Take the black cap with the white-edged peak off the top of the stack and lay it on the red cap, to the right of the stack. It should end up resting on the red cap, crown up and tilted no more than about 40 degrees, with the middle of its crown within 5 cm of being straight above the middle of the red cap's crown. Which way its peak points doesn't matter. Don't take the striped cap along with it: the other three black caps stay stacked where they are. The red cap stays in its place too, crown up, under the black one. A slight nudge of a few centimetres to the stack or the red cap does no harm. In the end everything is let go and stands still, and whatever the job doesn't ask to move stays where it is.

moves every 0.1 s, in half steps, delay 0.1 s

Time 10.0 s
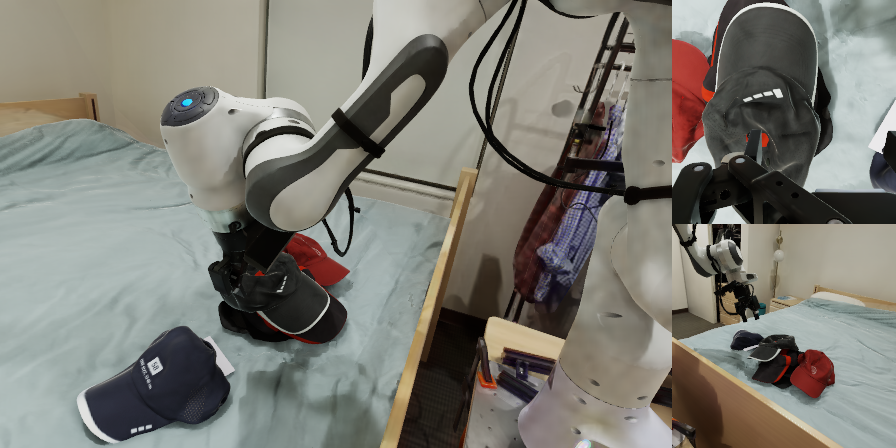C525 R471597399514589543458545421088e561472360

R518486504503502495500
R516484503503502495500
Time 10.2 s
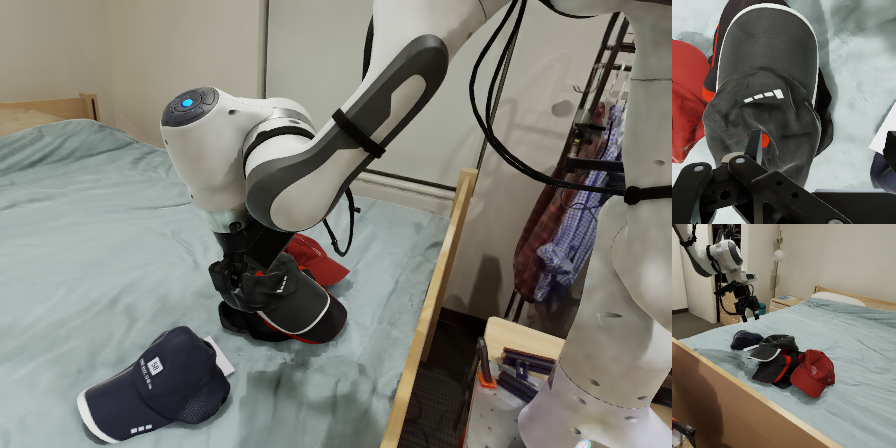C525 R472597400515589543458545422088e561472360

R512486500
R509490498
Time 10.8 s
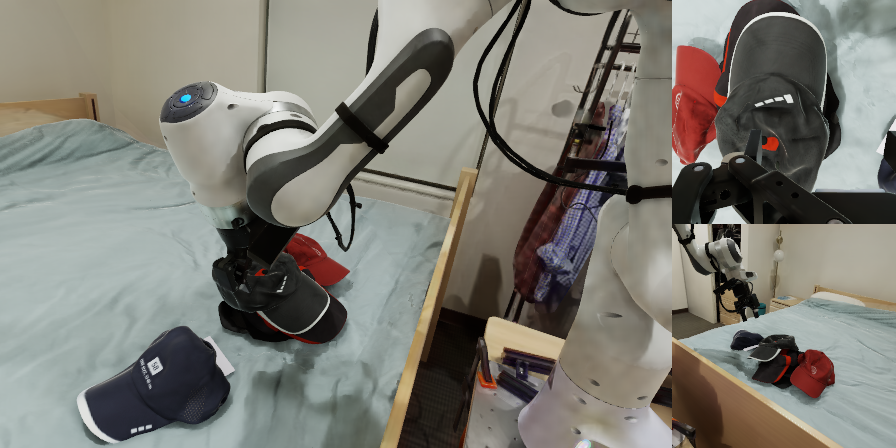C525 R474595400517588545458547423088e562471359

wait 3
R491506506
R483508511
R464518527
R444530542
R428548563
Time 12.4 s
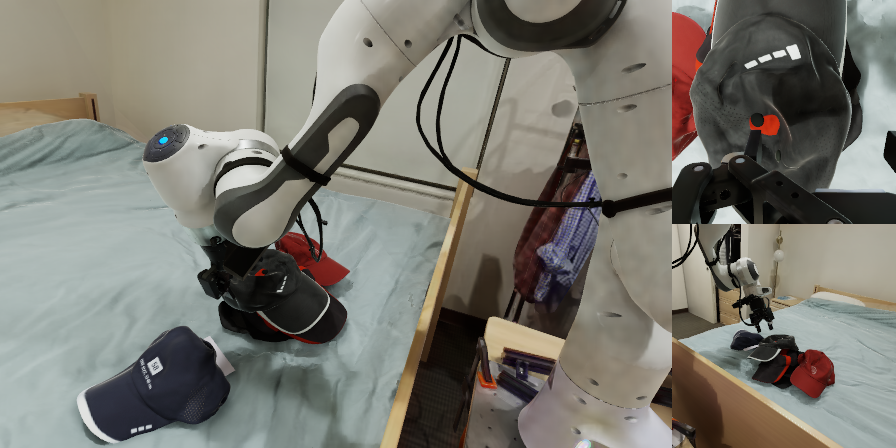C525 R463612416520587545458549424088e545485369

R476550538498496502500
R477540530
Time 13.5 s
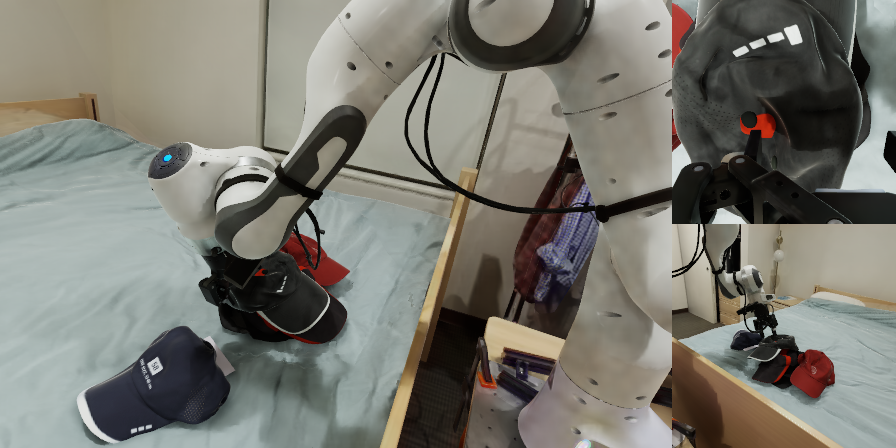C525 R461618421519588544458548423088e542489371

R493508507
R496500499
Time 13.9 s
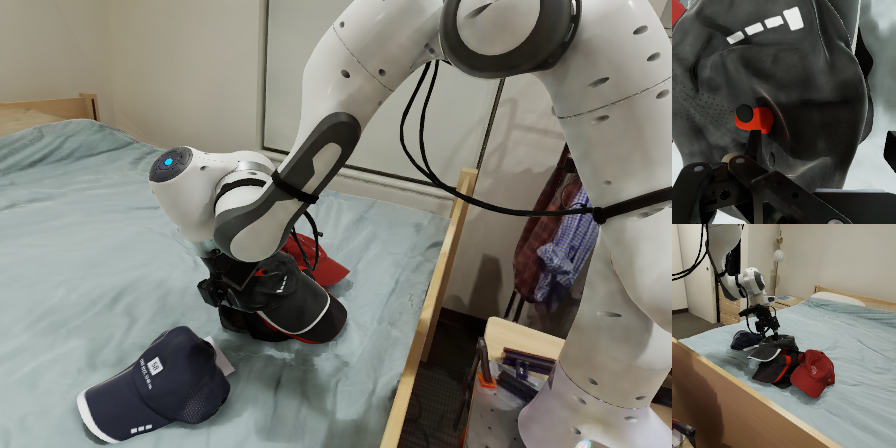C525 R459620422519588544459548423088e541490372

R503496496
R503496495
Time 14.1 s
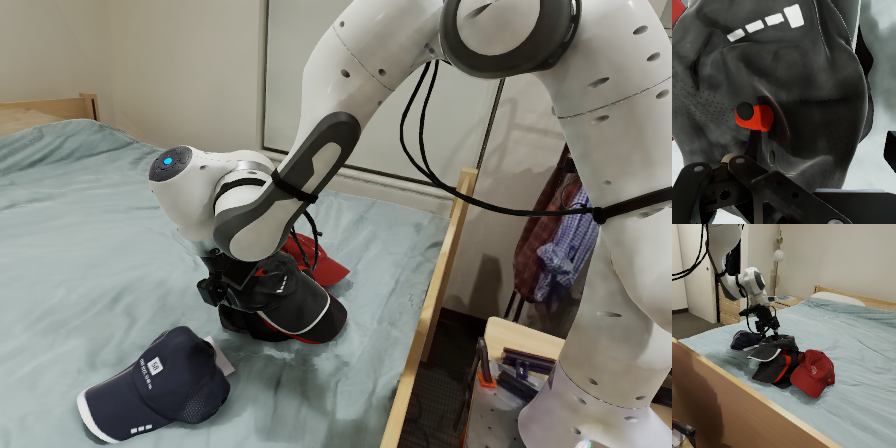C525 R459620422519588544459548422088e541490372

R503496495
R503496495
R505496495
R505496497
R505496497
R505496497
R505496497
R509492498
R513488499
R513490499
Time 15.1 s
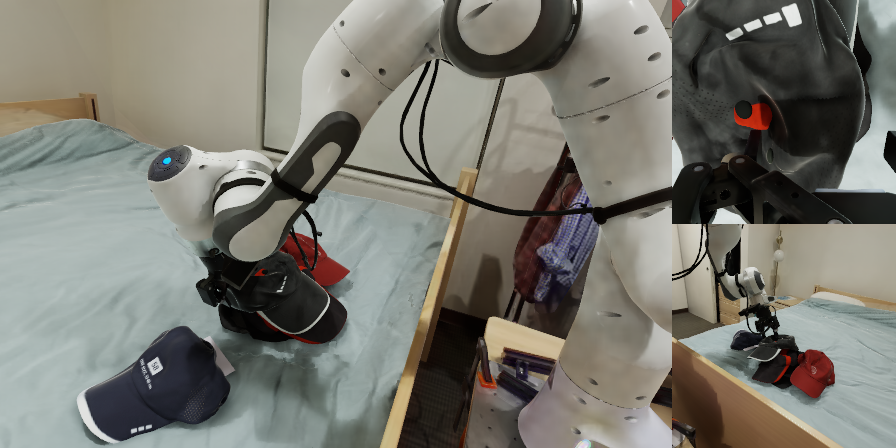C525 R459619422518588544459548422088e541490372

R513492499
R511496498
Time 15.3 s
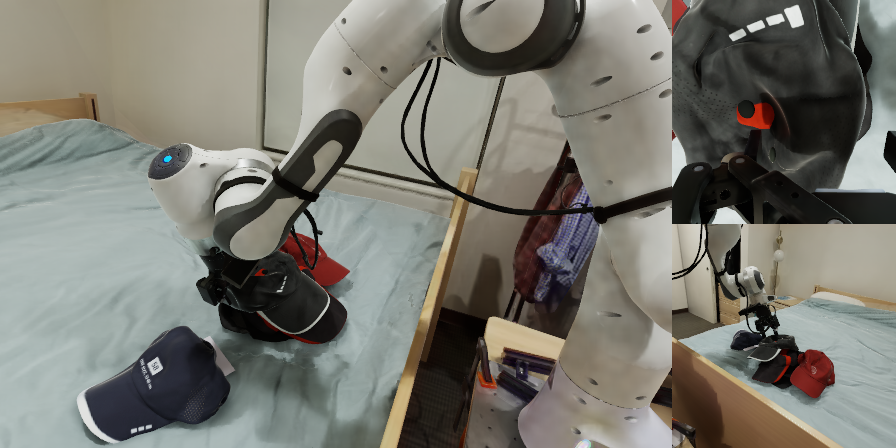C525 R459618422518588544459548423088e541490372

R510498500
R510500500
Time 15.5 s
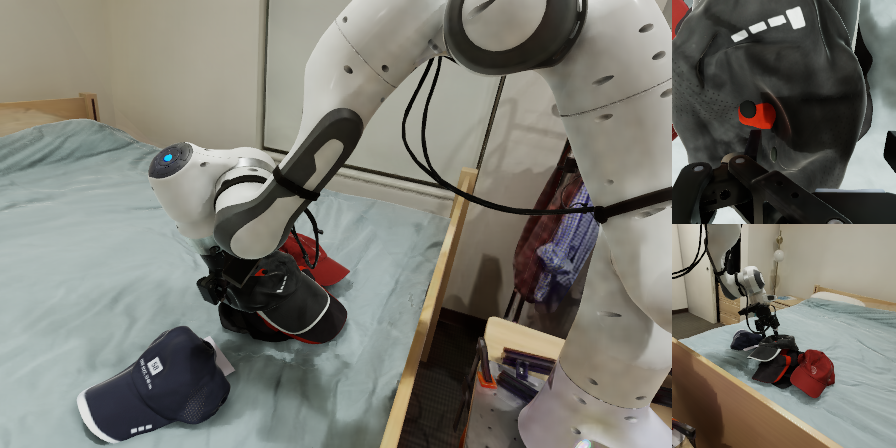C525 R459618422518588544459548422088e541489371

R508500500
R506498501
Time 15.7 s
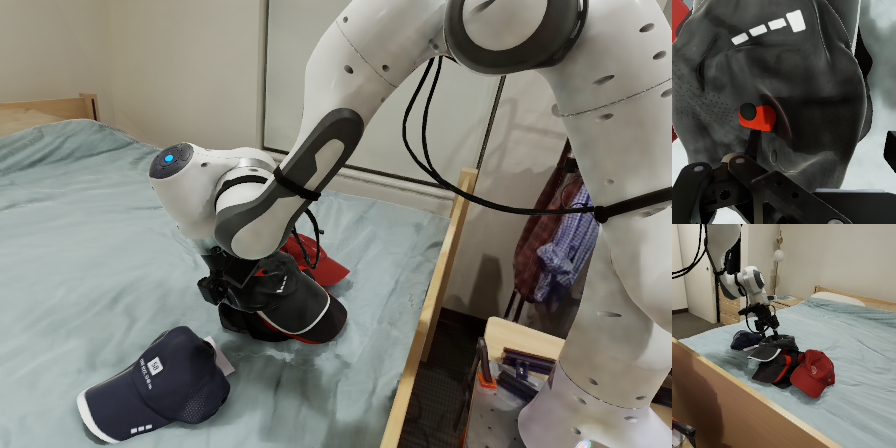C525 R460618421518588544459548422088e541489371

R504498501
hold
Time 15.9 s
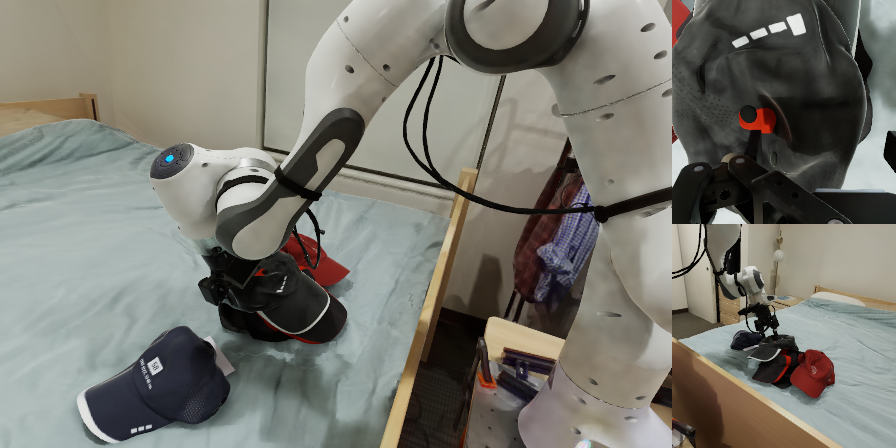C525 R460618421519588544459548422088e542489371

hold
hold
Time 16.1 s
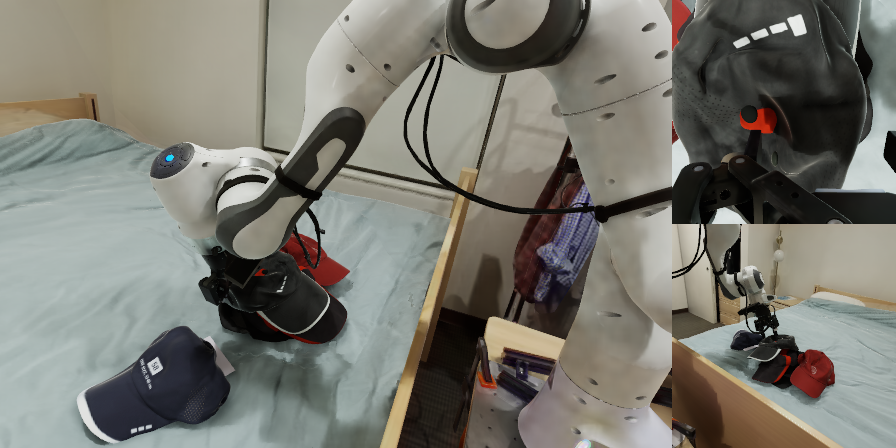C525 R460618421519588544459548422088e542489371

hold
R502502502500500498460
R500502502500500498460
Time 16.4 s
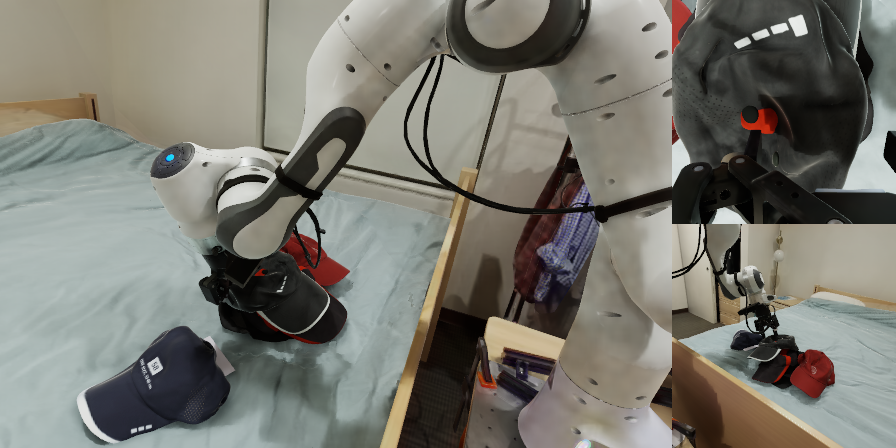C525 R460618421519588544459548423086e542489371

R500502502500500500460
R498502502500500500460
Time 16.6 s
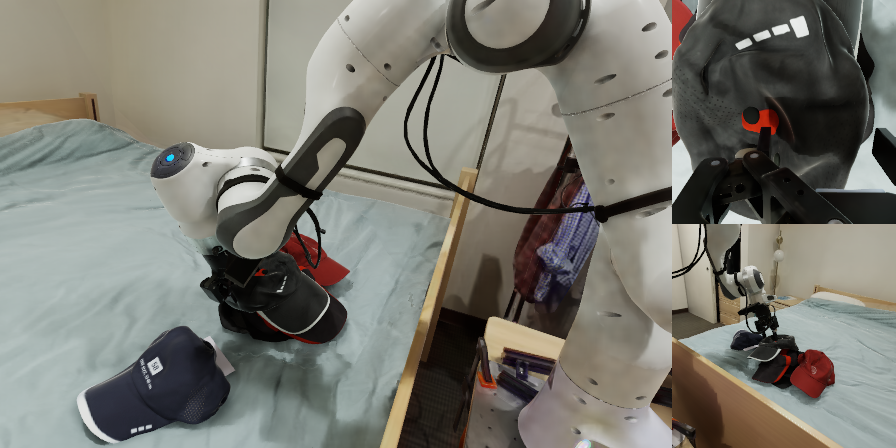C525 R461618421519588544459548423065e542489371

R498502502500500500460
R498502502500500500460
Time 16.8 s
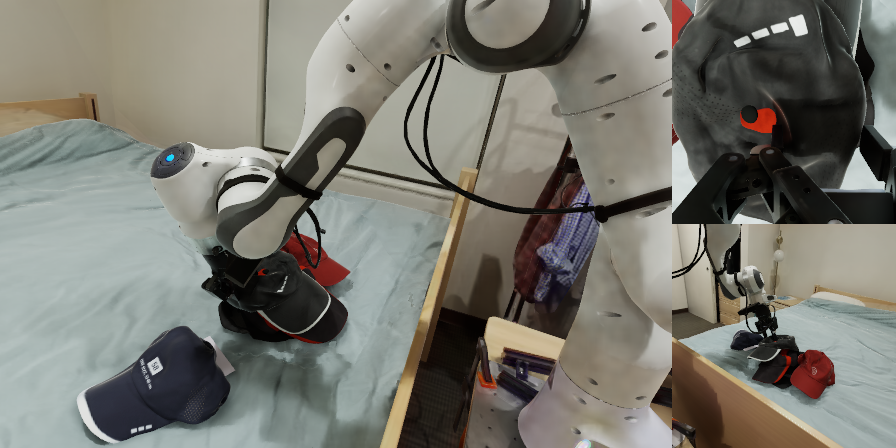C525 R461618421519588544459548423059e542489371

R498502502500500500460
R498502502500500500460
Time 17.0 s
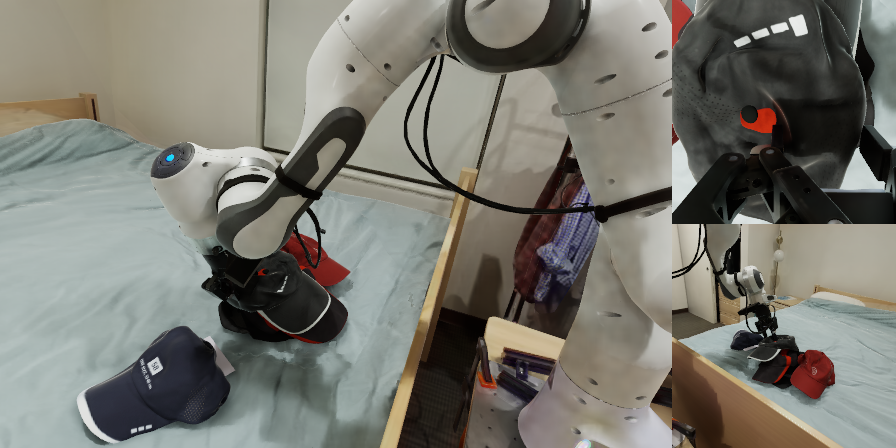C525 R461618421519588544459548423059e542489371

R498502502
R498502502
R498502502
R498502502
R498502502
R498502502
R498502502
R498502502
R498502502
R496500501
R496498499
R496492499
R496486497
R495476495
R495466493
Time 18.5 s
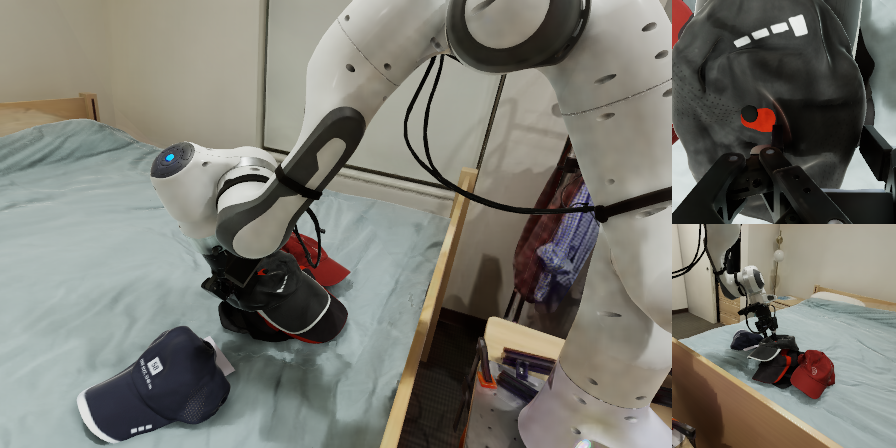C525 R460618422519588545459548423059e542489371

R496456489
R499446485
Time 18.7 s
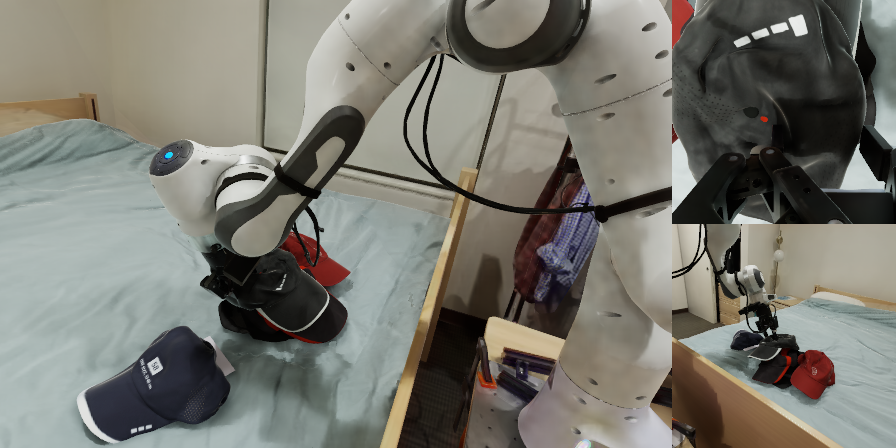C525 R460616422519587545458548423059e542488371

R500436482
R502430478
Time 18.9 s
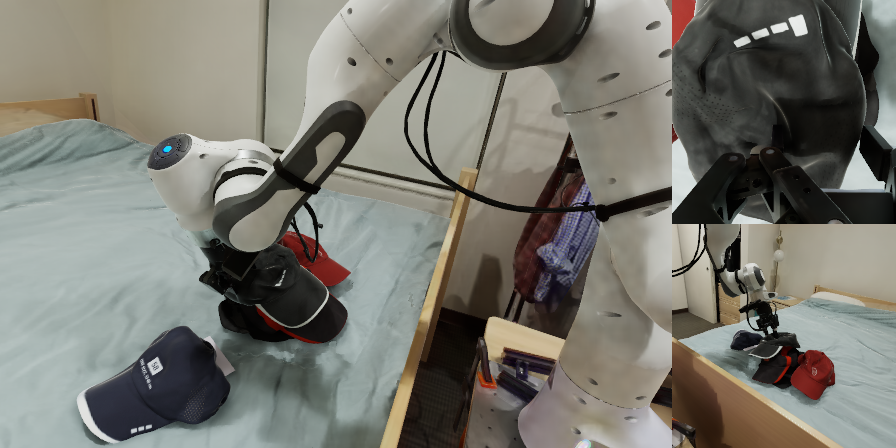C525 R459613423519587545458549423059e543487371

R504424478
R506420481
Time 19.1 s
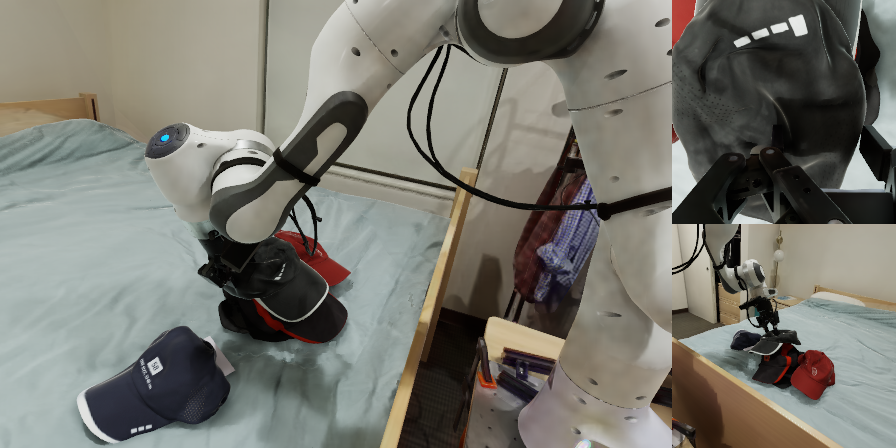C525 R459609422519587545458549423059e545486370

R509416488495498503490
R511412494493498507490
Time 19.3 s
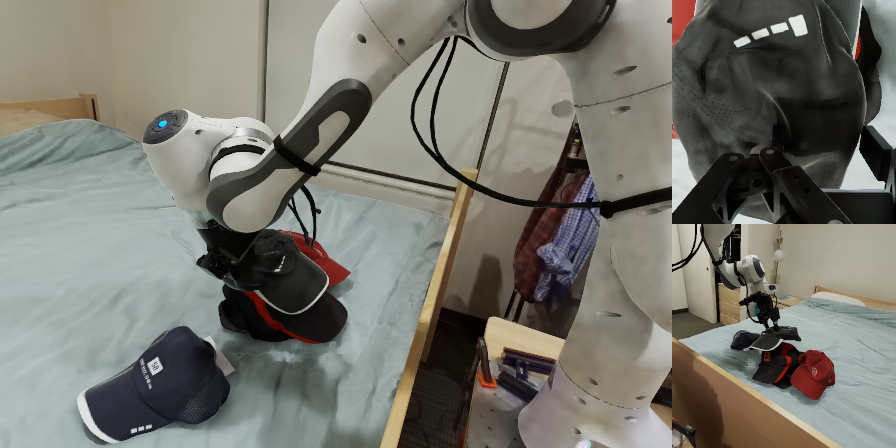C525 R458604422518587545458548423059e547484369

R519410508490498510490
R529410520487498512490
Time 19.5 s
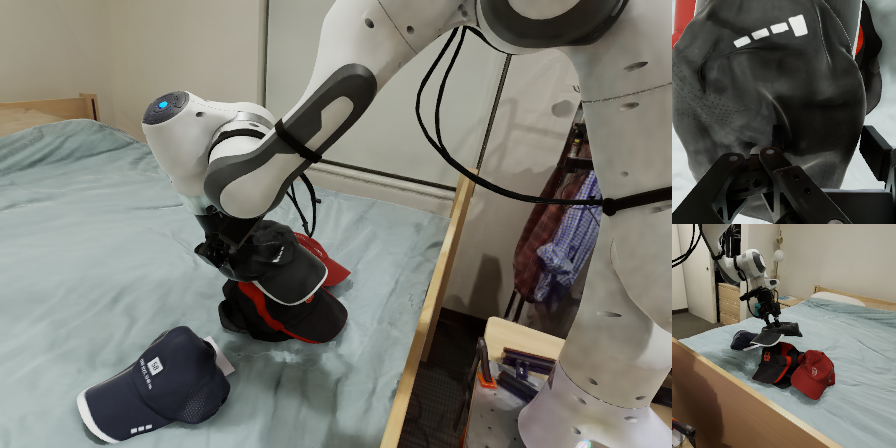C525 R458597423516588544457546422059e549481369

R537418536487496516490
R539426547486494518490
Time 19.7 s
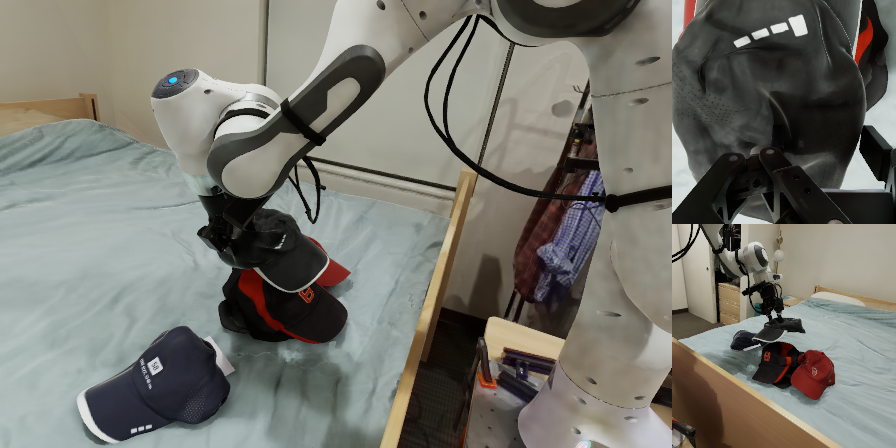C525 R459591427514590542456543421059e553478369

R543440560485494521490
R543452570483494523490
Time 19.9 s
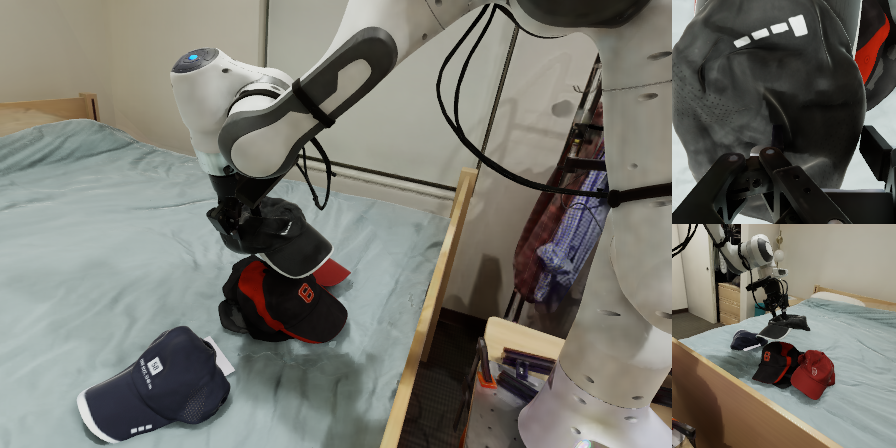C525 R462586433510591539455539420059e557476370

R546468583483492525490
R547480591484492527490
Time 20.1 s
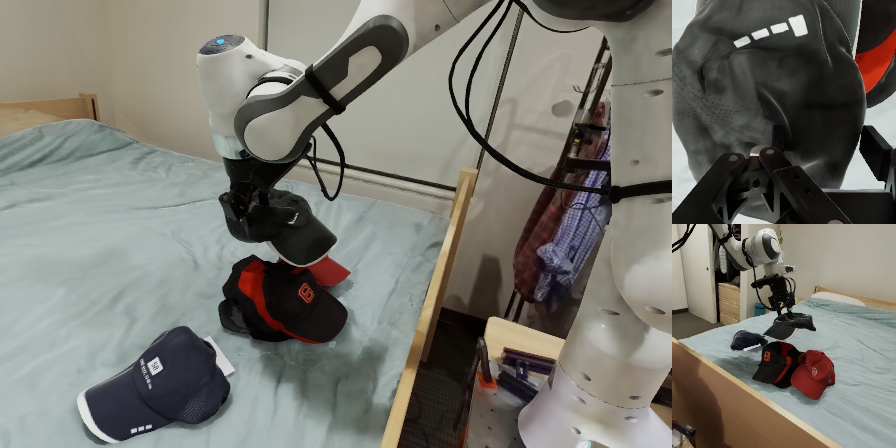C525 R464583440505594535454533418059e561475372

R547496600484492527490
R546506601484492529490
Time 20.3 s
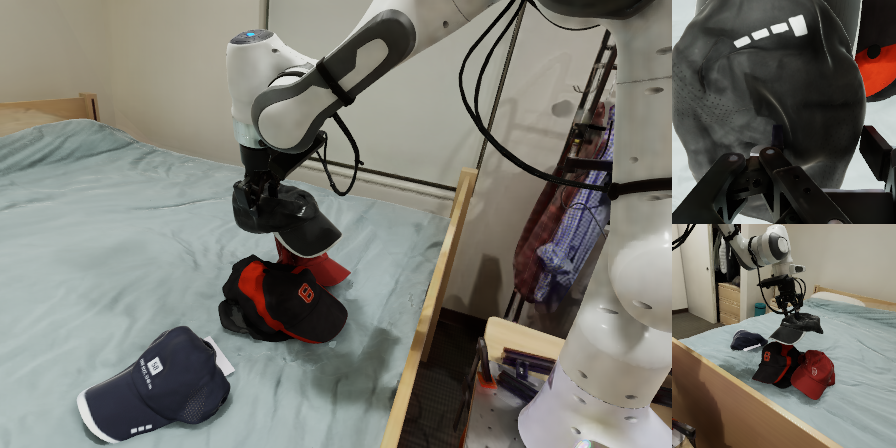C525 R468583450499595531453527416059e564474374

R539516596484492527490
R534524591487494526490
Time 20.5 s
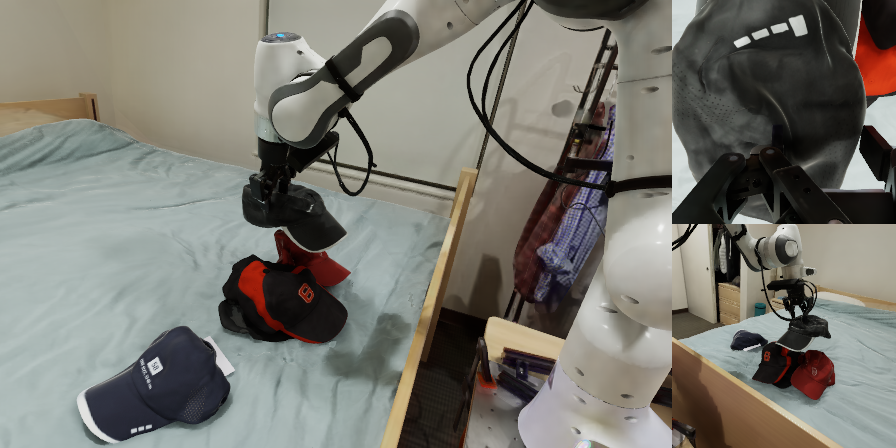C525 R472583458492596527452520414059e566474377

R522532574489494522490
R511536557492494521490
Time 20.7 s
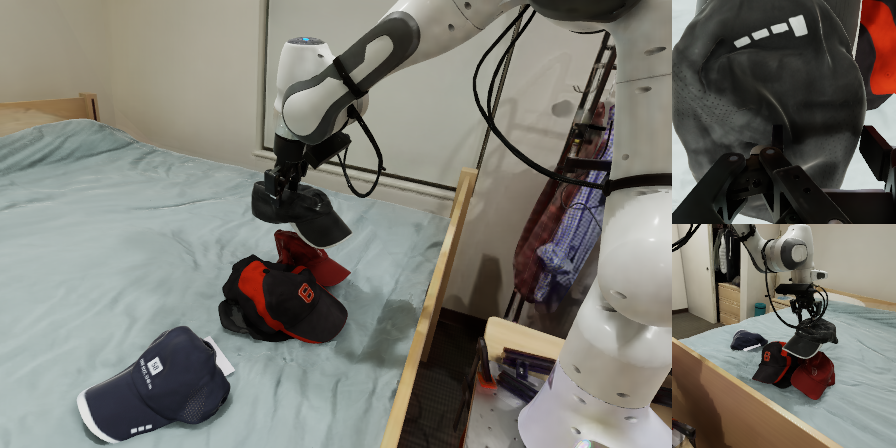C525 R476585466488596523452515414059e567475381

R497530536492494517490
R489522524495496515490
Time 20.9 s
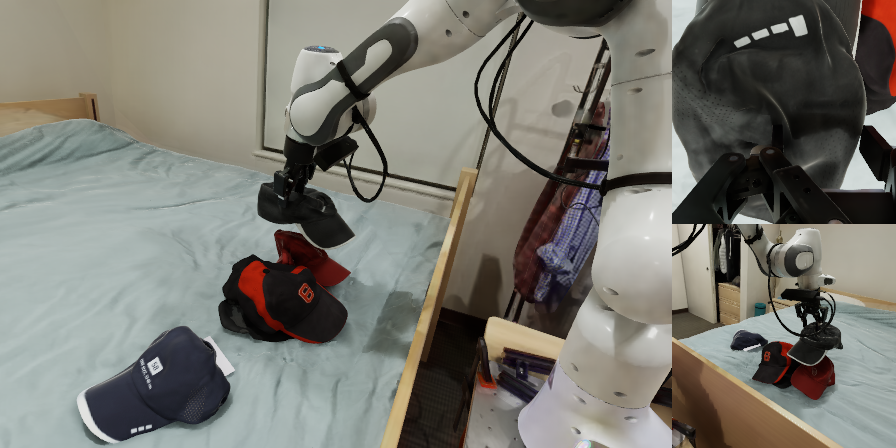C525 R478589470484596521452511413059e567476383

R483508511498496512490
R479500504500498510490
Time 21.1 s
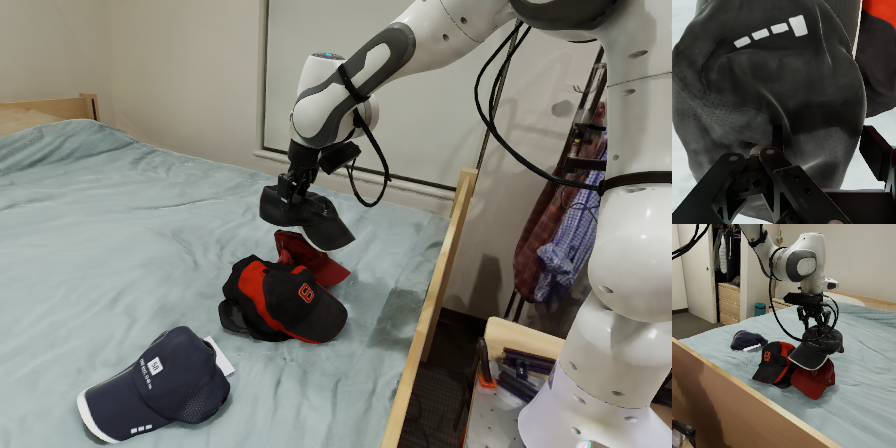C525 R479590471483596520453509412059e567477385

R478496499500498508490
R480494498501498506490
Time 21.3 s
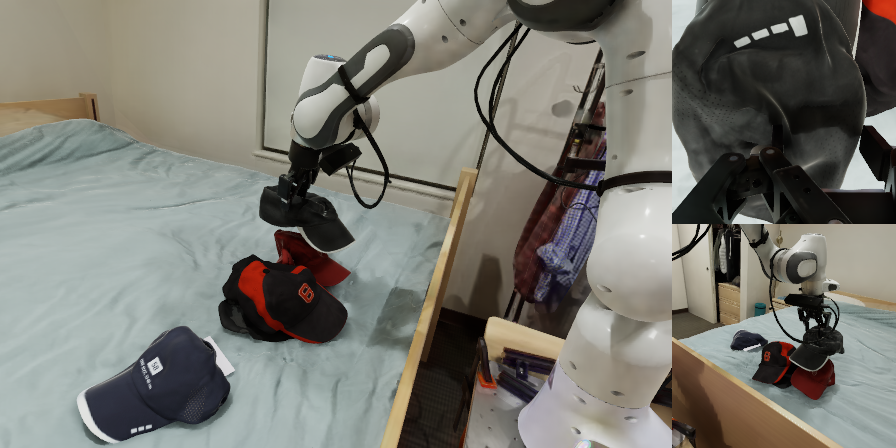C525 R478590471482596520453509412059e567477385

R482494500501498506490
R484494501501498506490
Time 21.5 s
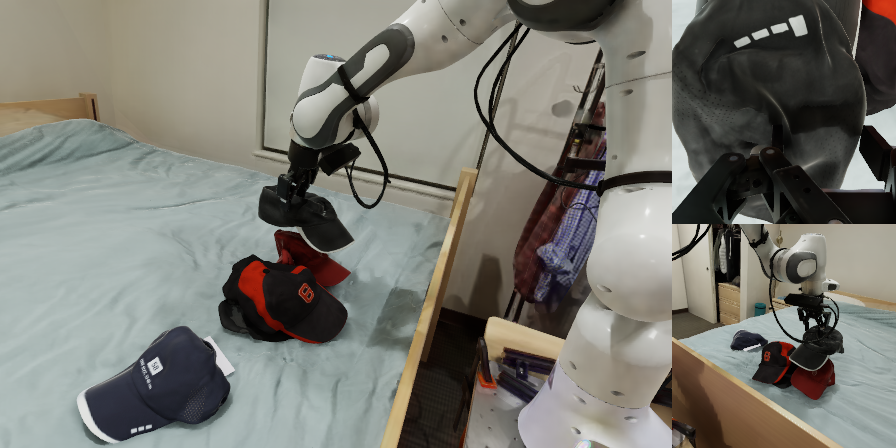C525 R478590471482596520453509412059e567477385

R485496501
R491500502
